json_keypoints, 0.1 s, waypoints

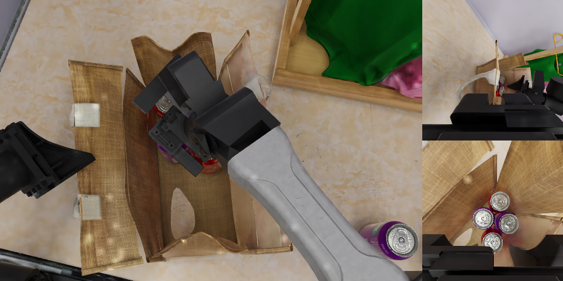R 318 41 141, 24 31 -92, 88 -48 7, 74. L 231 214 208, 75 -38 -54, 24 -60 76, 2. Camera 147 -3 762, 27 6 -96, 22 -98 0
{"right": {"points": [289.0, 4.0, 251.3, 276.5, 63.8, 137.8, 358.9, 19.0, 144.2]}, "left": {"points": [140.9, 259.9, 272.3, 233.7, 207.3, 216.2, 228.4, 220.7, 199.2]}}

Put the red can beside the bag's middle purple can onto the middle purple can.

{"right": {"points": [291.5, 7.9, 222.8, 276.5, 66.0, 108.7, 359.1, 21.4, 113.9]}, "left": {"points": [140.8, 258.6, 272.5, 233.3, 207.3, 215.0, 228.4, 219.4, 199.8]}}
